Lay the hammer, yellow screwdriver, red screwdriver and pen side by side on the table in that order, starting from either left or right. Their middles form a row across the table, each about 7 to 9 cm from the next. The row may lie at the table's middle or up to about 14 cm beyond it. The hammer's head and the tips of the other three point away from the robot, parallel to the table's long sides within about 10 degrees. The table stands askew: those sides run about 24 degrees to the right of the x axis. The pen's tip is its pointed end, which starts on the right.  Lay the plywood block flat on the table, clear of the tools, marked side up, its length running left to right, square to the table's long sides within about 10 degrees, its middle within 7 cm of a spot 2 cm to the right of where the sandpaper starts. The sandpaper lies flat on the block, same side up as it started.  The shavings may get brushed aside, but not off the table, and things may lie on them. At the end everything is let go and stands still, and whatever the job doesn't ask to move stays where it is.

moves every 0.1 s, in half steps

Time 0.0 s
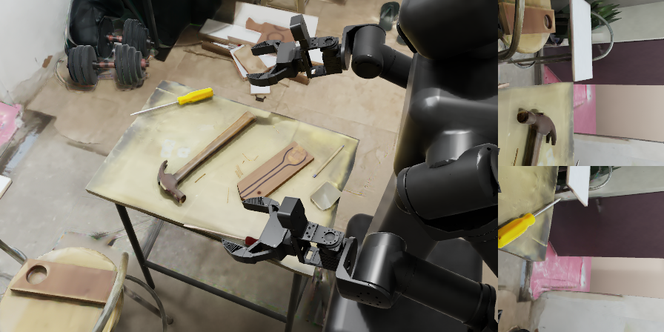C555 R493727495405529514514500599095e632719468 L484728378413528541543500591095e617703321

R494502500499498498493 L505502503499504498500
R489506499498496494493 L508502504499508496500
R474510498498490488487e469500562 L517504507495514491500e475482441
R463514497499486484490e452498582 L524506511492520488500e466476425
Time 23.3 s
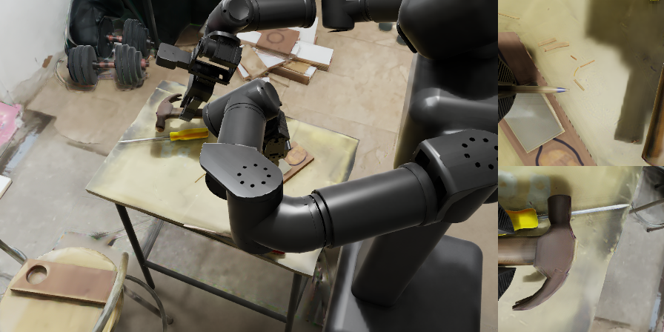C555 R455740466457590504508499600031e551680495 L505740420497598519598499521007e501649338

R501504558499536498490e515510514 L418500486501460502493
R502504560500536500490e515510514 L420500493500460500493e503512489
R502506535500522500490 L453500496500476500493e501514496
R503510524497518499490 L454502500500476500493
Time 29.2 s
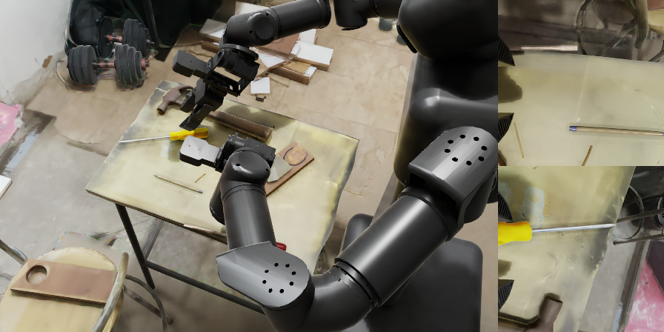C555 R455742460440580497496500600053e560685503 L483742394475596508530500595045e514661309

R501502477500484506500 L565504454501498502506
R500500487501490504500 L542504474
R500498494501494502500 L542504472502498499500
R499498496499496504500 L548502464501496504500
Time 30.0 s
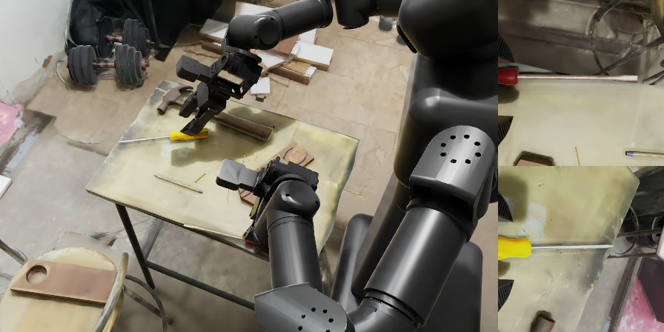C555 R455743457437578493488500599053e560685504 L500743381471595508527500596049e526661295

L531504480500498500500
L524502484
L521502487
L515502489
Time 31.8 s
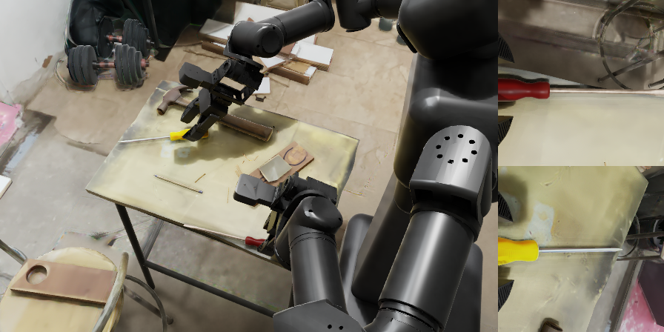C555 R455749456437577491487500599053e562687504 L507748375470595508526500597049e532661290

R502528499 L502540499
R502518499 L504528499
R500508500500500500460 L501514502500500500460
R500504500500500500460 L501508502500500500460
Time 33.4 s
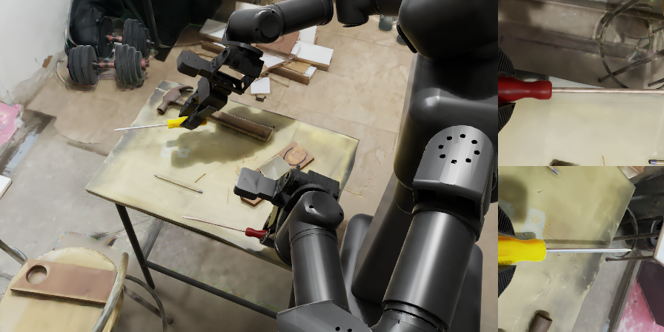C555 R456739456438578491487500599027e561684505 L507741375471595508526500596025e533659289

R497496499 L498496501
R497498499 L498496501
L498496501
L498496501
L499496503
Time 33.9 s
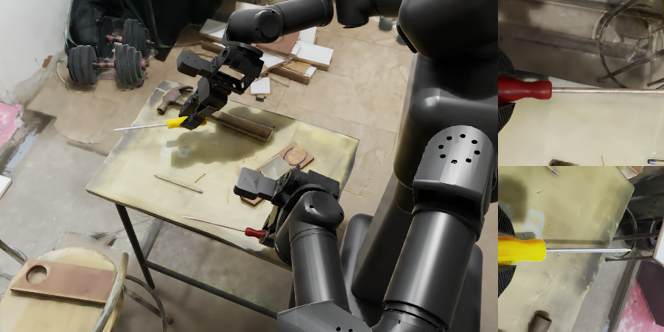C555 R456739456438578491487501599027e561685504 L507741375470595508526500596025e534659289

hold
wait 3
R508500498500504500490
R515500495502508499490
R534500489500518500490
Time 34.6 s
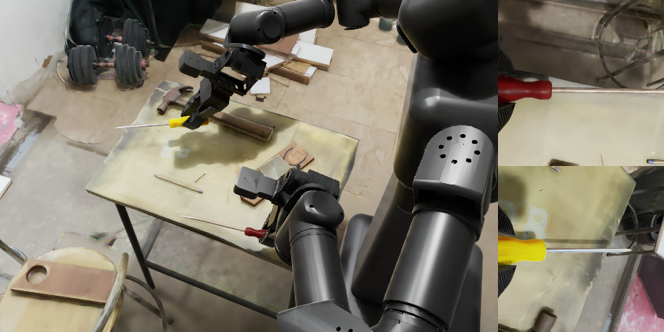C555 R458738456437578496492499600027e562687504 L507740375470595508526500597025e534659289

R548500485498526501490
R564504478498532501490
R571502480498538501490
R573504473496536499490
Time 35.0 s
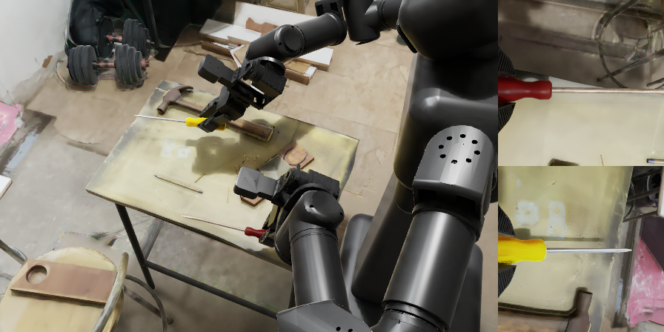C555 R470738454437577512518499598027e569696501 L507740375470595508526500596025e533659289

R573504473496536499490
R560516477497530499490
R548528479497522499490
R530544489499514498490
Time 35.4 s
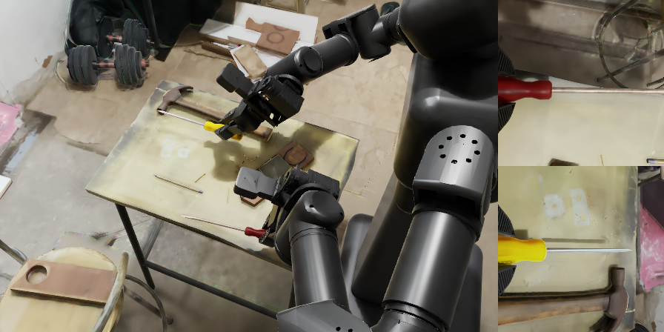C555 R480742451441577523537500593027e575705496 L507740375470595508526500596025e533659289

R518554490
R510550497
R506542498
R503526501
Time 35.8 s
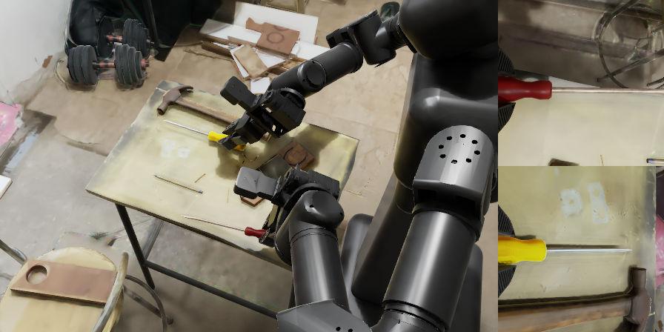C555 R482750450442578524538500593027e578707494 L507740375470595508526500596025e533659289

R504516501
R502506499500502500524
R502504499500502500524
R501502497500500500522 L495500510
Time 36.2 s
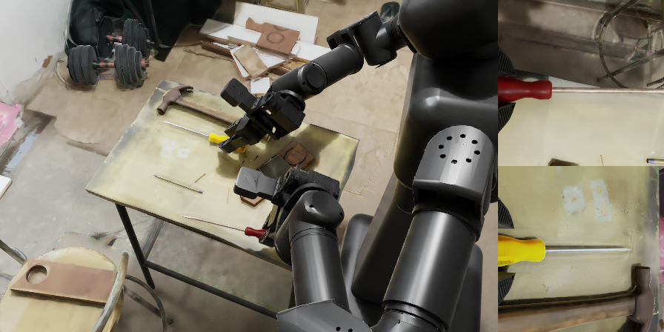C555 R482751451442578524539500592044e578707494 L507740376470595508526500596025e533659290

R502502499500500500509 L489500520
R502498499 L475500539500502500490
R501492497 L465500555500504500490
R501492497 L470500545
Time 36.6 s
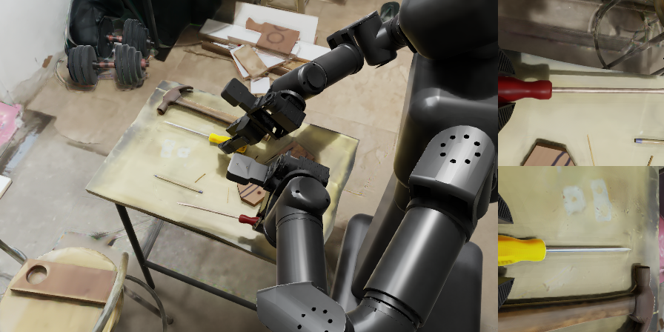C555 R482751451442578524539500592049e578707494 L503740384471595509528500596024e525661296

R500486500 L469500543501502502490
R503478501 L466502552500504500490
R501472502 L460498565
R499482503 L473500540
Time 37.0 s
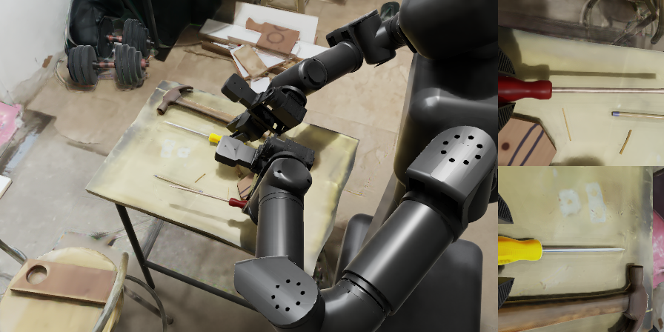C555 R482747450442578524539500592049e578707494 L497740395471595510531499595024e516663306

R502480512 L473500540501502502490
R508476520 L468502552500504500490e462492554
R506468527 L460498565e458490566
R505478517 L470500539
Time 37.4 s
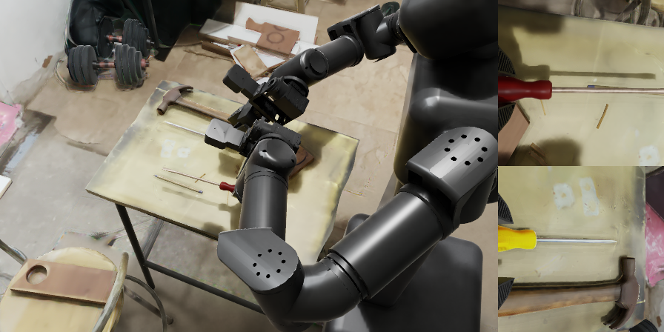C555 R483743454442578524539500592049e579705498 L492740405471595511533499595025e510662316

R509482529 L473502540498502501490
R515482541 L468502552498504501490
R516480552 L460498565501504502490
R512486532 L473500540
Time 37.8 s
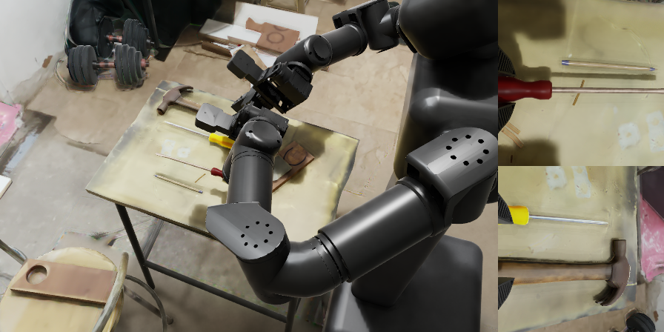C555 R486739462442577525539500592049e582703504 L486740415471595511535500594025e505662326

R516488539 L473504540500502500490
R523486554 L468508552500504500490e482488556
R522484564 L465506557e481488560
R521486554 L470518539498502501490
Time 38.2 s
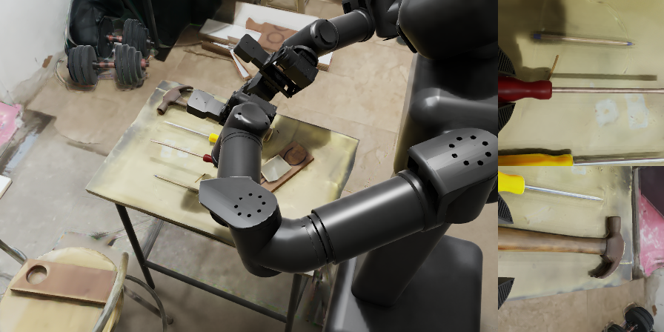C555 R490736472442577524539500592049e588699511 L481741426471595512537499593025e502661336

R518488545e526466542 L477528528
R516490537e520466538 L483530520
R509492522 L491520511
R505496511 L496522501
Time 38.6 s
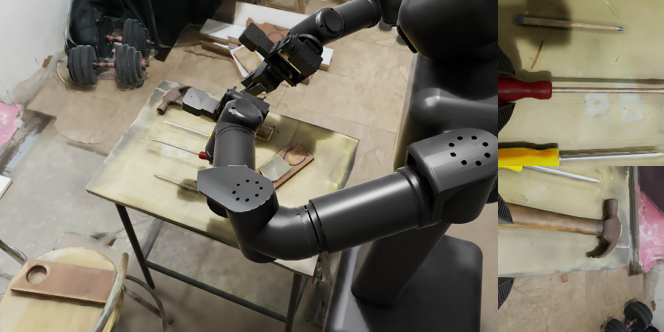C555 R492735478442577524539500592049e592694517 L478745430471595512537499593025e501662341

R505496509 L497524499
R503496510 L501528497
R504498507 L499522498
R504500507 L499520498
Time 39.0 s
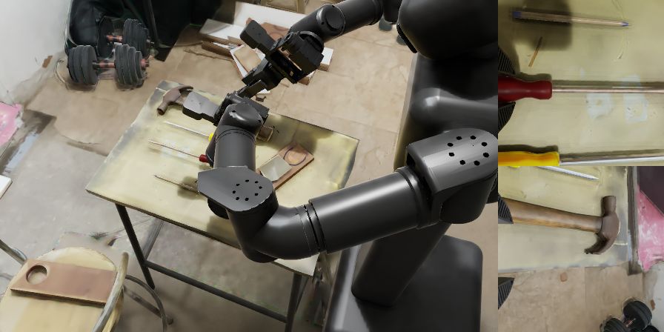C555 R493734480441577524539500592049e593692518 L478749430472595512537499593025e502664342

R504500505e500482513 L499514498
Re498482513 L499516498
L499518498
L499518496
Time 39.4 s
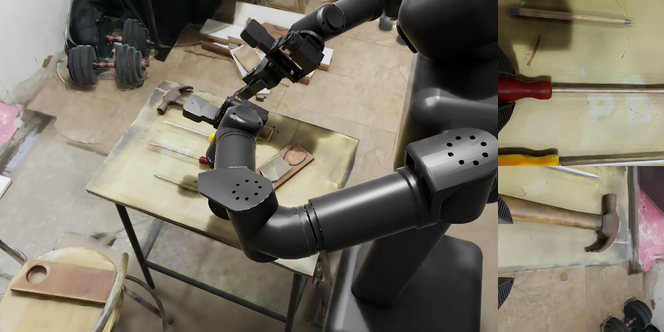C555 R493734481442577524539500592049e593690520 L478751430472595512537499593025e502665343

L499512496500502500526
L499506496500502500526
L499504496498500501523
L498504494498500501510
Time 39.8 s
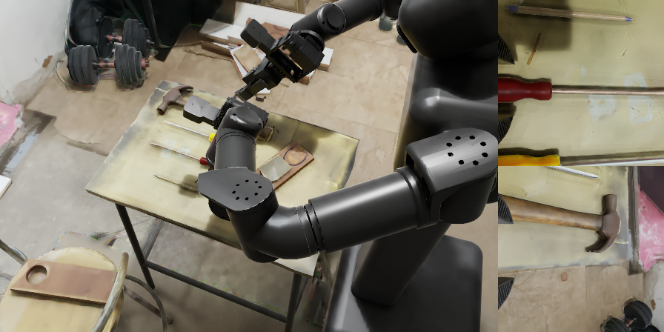C555 R493734480442577524539500592049e593690520 L478752430472595512538499592047e502665343

L499504496
L499504498
hold
hold
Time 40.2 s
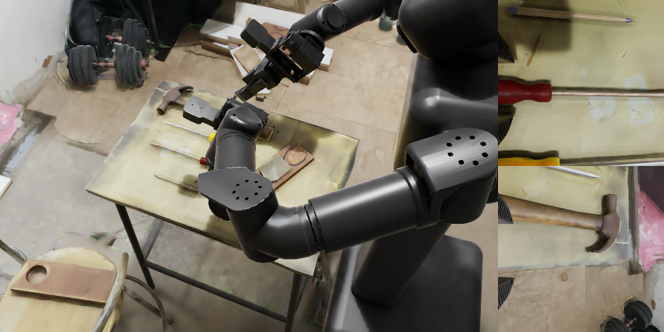C555 R493734480442578524539500592049e593690520 L477752430471595512538500592049e502665343

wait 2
L502494499
L502488499
L502472499
L500458500502502499500
L503456503502510499505
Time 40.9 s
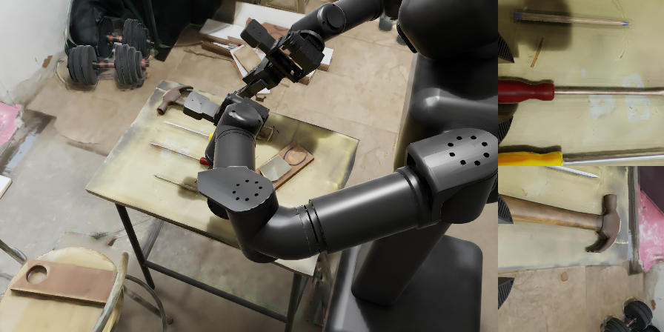C555 R493734480442578524539500592049e593690520 L478747430472595512540500592049e502663342

L506462500500516500505
L515476502499526498508
L519488500499532498506
L518496497497536499508
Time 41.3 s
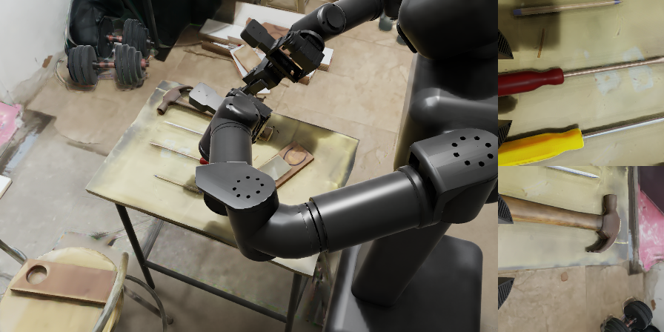C555 R493734480442578524539500592049e593690520 L482744430477596517558499581057e501659341

L519500494497536499506
L518500497497536499508e499496498
L520502496497538499506e500498500
L521502500499538498508
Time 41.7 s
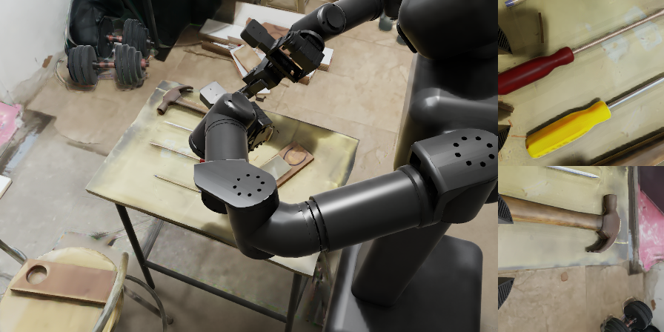C555 R493734480442578524539500592049e593690520 L487745429484596521578500562065e501657341

L523500499497536499506
L521498500498536501508
L523500499498538501506
L525502499497538499508
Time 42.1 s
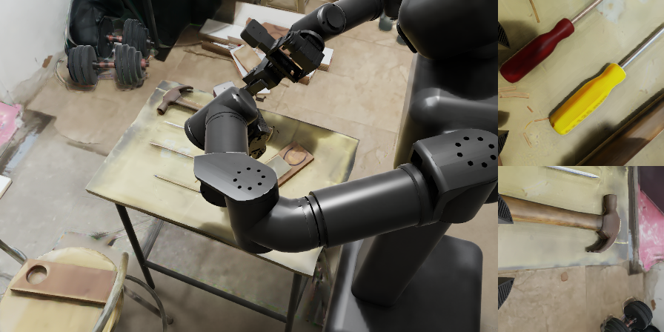C555 R493734480442578524539500592049e593690520 L492746428491597523592500539073e500655342

L526500502497538499506
L524498503498538501508
L526498502498540501506
L525498500498540501508
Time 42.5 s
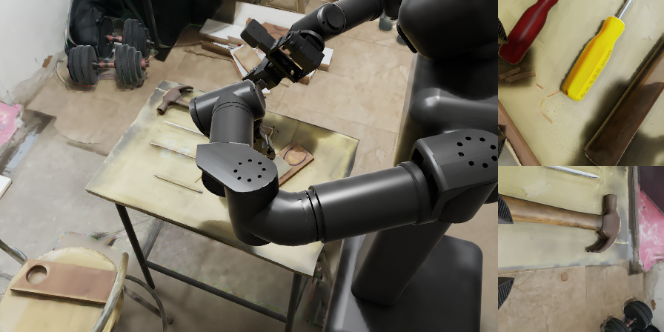C555 R493734480442578524539500592049e593690520 L497747428498597523599500512081e500653345

L525498500496538501506e499502509
L527500500496538501508e499500509
L532502503497538499506
L529502499498540501506
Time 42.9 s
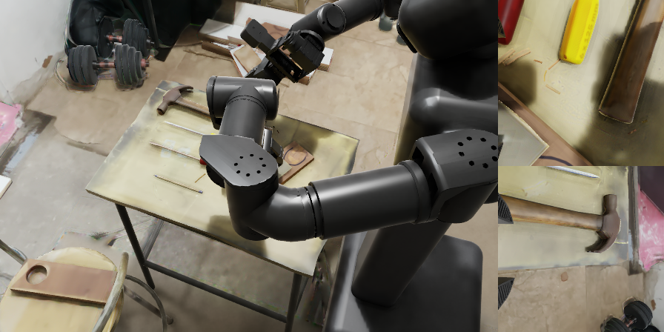C555 R493734480442578524539500592049e593690520 L501747428503598520599500485089e500652346

L527502500498540501500
L529502497496538501500
L526502496497538503500
L527502498499540503500
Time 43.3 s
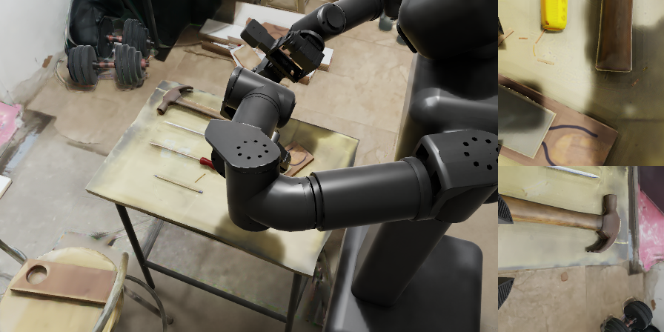C555 R493734480442578524539500592049e593690520 L507748428508598517591500458092e500648348

L526502496498540501500
L516500497498522501500
L513498496498518501500
L516498499500524500500
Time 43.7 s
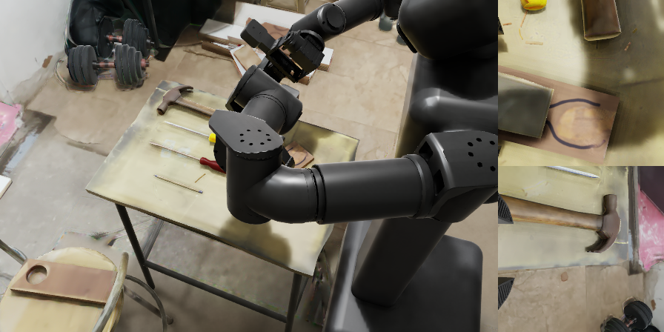C555 R493734480442578524539500592049e593690520 L510748427510598514581500442092e500644349

L518500498501526502500e500494500
L516500497500524500500e500496500
L520500498499524498500
L510500497500516500500
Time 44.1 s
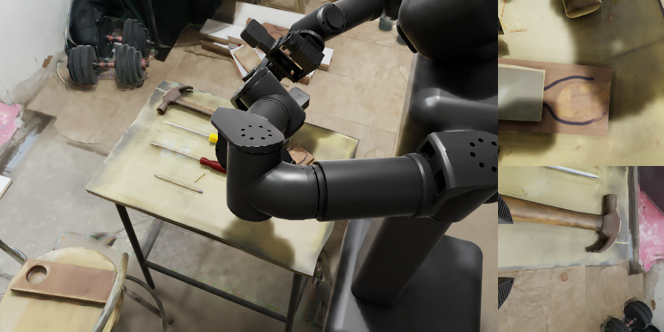C555 R493734480442578524539500592049e593690520 L513748427512598512571500429092e500643350

L508498500501512502500
L508498500500510500500
L506498500500506500500
hold
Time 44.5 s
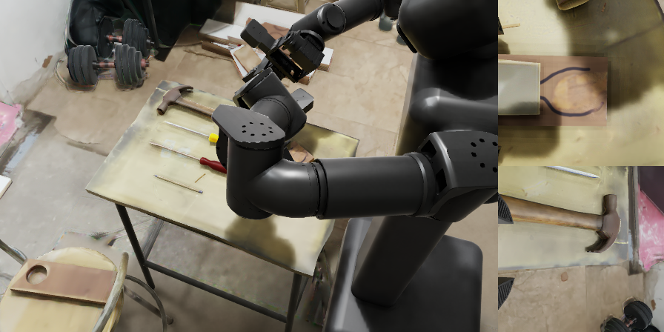C555 R493734480442578524539500592049e593690520 L514748426513599511567500426092e500642350

hold
hold
L500504500
L502512499
L501526497
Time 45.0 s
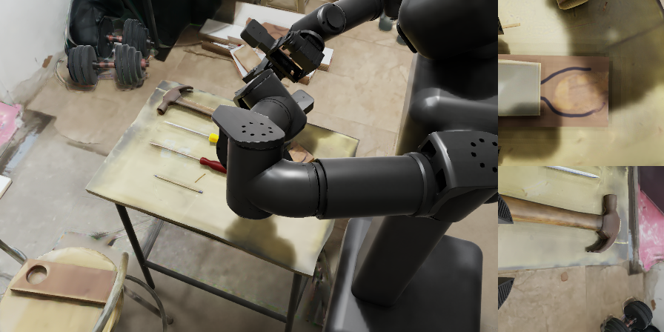C555 R493734480442578524539500592049e593690520 L514750426512599512567501425092e500643350

L501536497
L501526497
L504518499
L501516502
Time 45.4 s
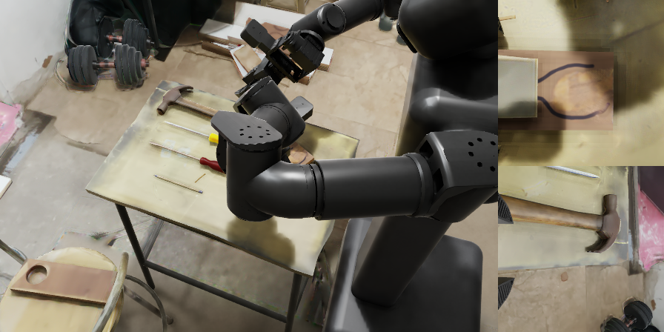C555 R493734480442578524539500592049e593690520 L514754426512599511567500425092e500645351

L502512499499498498460
L500506500500498500460
L500502500500500500460
L502502499500500500460
